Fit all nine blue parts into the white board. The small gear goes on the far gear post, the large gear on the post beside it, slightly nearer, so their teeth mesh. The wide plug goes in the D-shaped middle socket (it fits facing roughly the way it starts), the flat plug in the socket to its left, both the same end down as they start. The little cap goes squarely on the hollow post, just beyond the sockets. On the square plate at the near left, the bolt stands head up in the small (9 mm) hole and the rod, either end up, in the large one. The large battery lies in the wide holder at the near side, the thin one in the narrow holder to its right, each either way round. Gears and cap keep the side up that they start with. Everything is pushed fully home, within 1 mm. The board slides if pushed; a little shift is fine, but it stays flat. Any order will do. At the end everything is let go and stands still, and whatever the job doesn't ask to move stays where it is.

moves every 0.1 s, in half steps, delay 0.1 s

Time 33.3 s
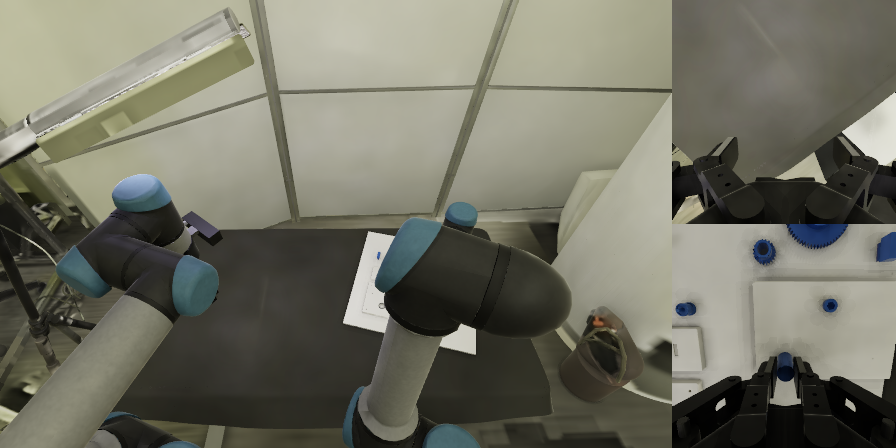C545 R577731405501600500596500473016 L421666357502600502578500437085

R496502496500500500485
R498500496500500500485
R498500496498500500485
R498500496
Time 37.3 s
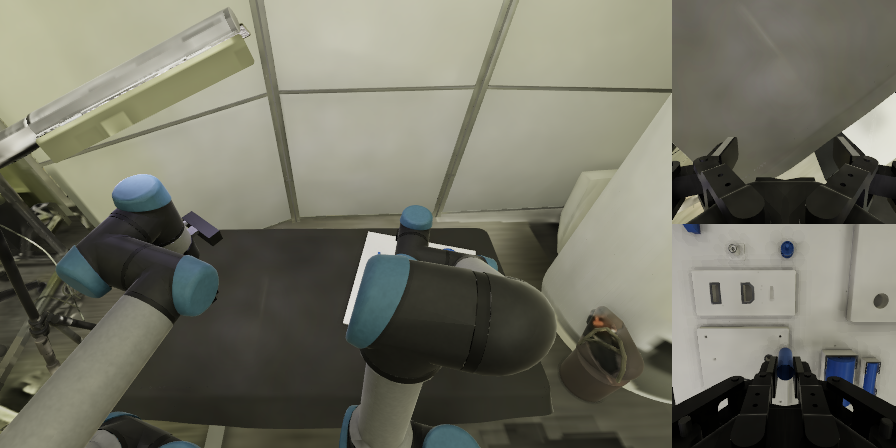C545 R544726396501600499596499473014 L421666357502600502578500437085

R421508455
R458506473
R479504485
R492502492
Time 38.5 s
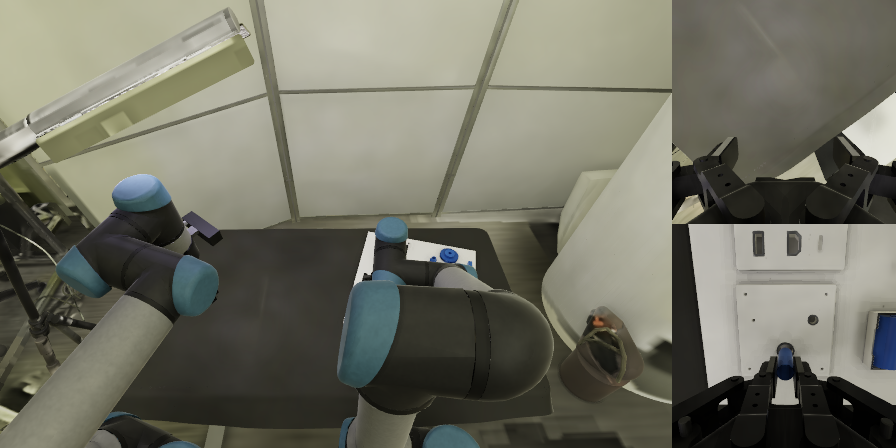C545 R531727389501600499596499473015 L421666357502600502578500437085

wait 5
R498502498
R498504496
R498506496
R500508496
R500508496
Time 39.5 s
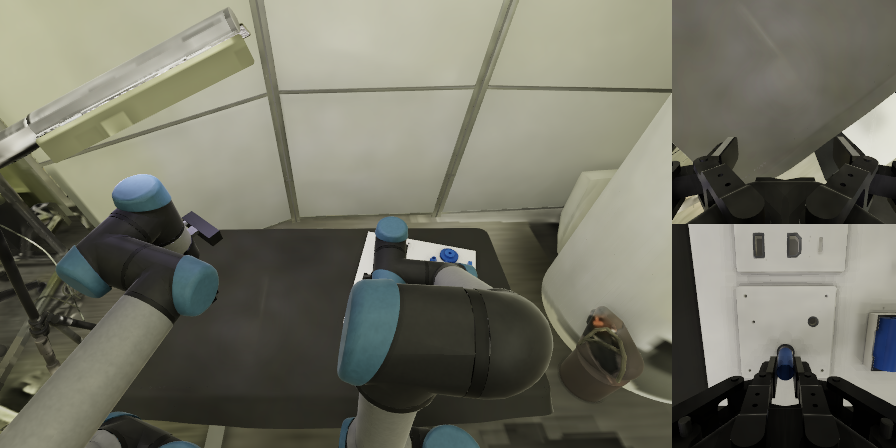C545 R531728389501600499596499473015 L421666357502600502578500437085

R500508498
R500508498
R500508498
R500506498
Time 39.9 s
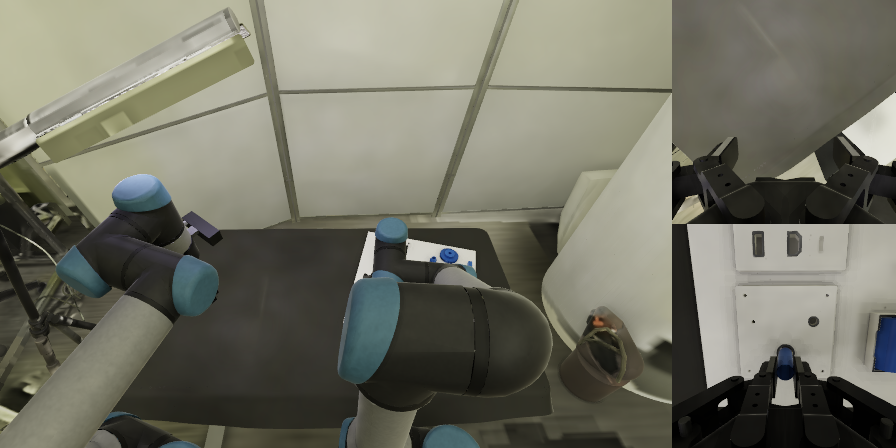C545 R531728389501600499596499473015 L421666357502600502578500437085

R500506498
R500506498
R500506498
R500504498
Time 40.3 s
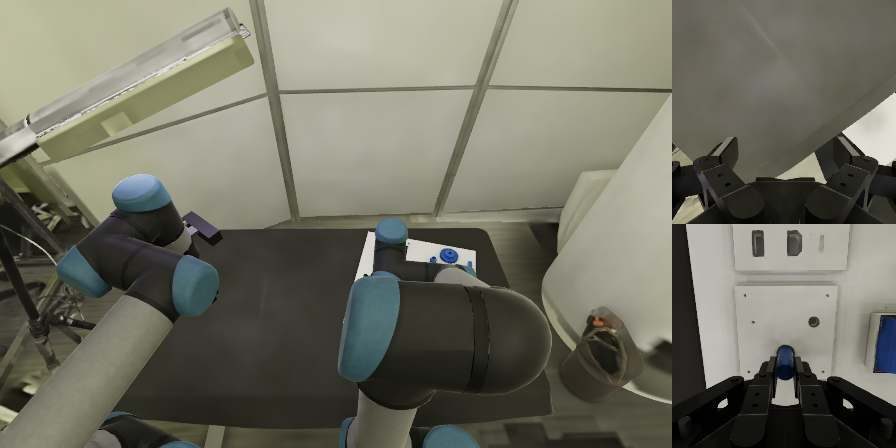C545 R531729389501600499596499473015 L421666357502600502578500437085

R500504498
hold
R500504498
hold
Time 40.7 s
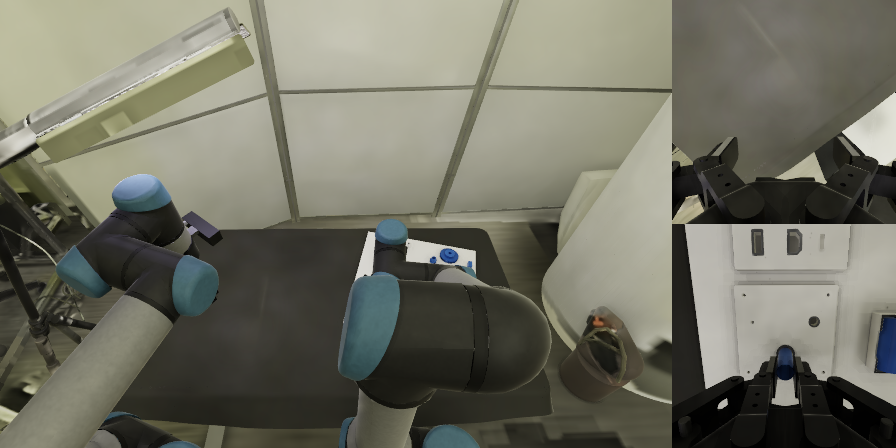C545 R531729389501600499596499473015 L421666357502600502578500437085

R500504500
R500504500
R500506500
R500506500
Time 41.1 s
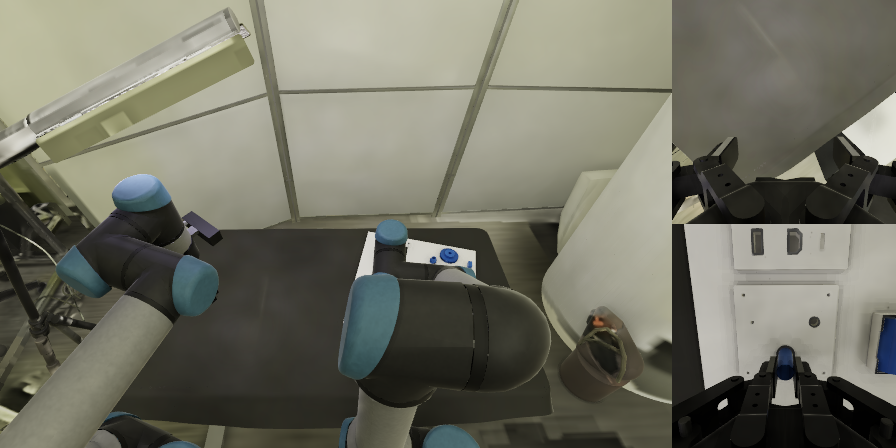C545 R531730389501600500596499473015 L421666357502600502578500437085

R500506500
hold
hold
hold
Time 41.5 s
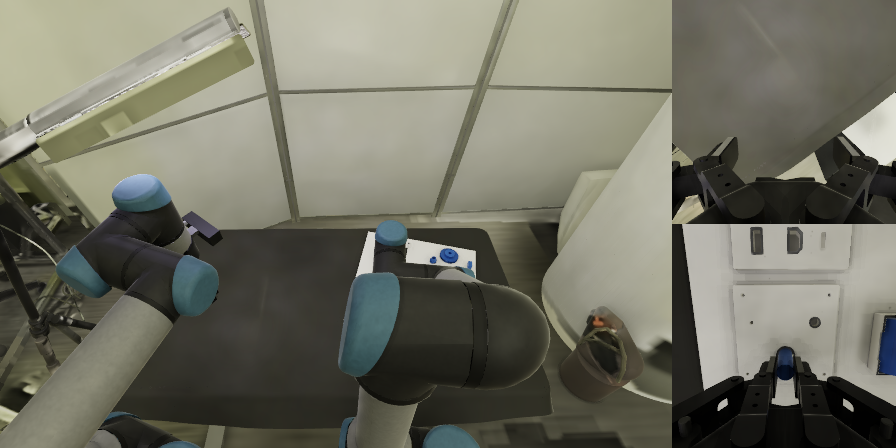C545 R531731389501600499596499473015 L421666357502600502578500437085

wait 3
R500502500
R500504500
R500506500
R500506500
R500506500
R500504500
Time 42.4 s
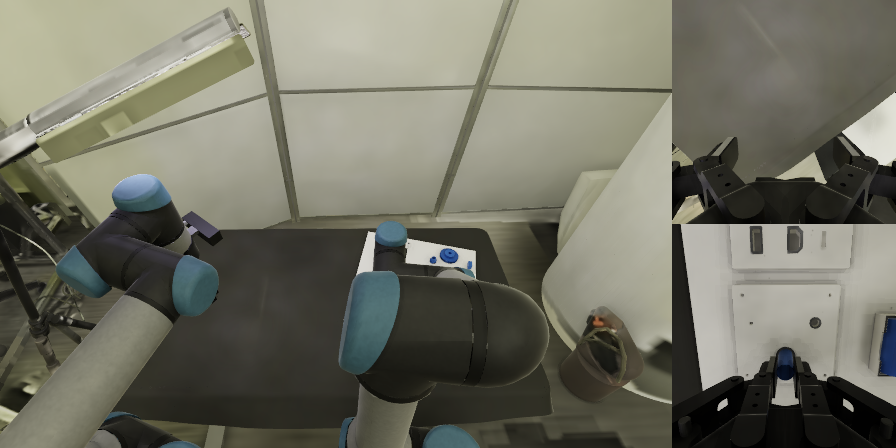C545 R531731389501600499596499473015 L421666357502600502578500437085

R500506500
R500506498500500500514
R500506498500500500509
R500504498500500500509
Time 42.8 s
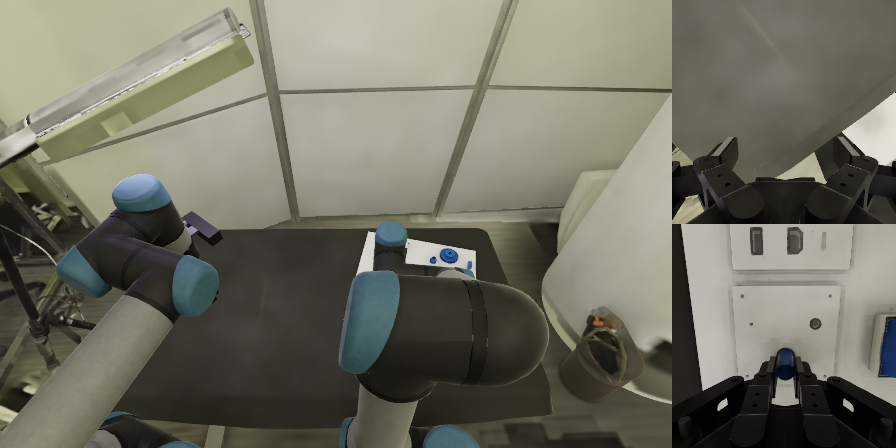C545 R531731389501600500596499473015 L421666357502600502578500437085

R500504498500500500509
R500504498500500502508
hold
R500500500
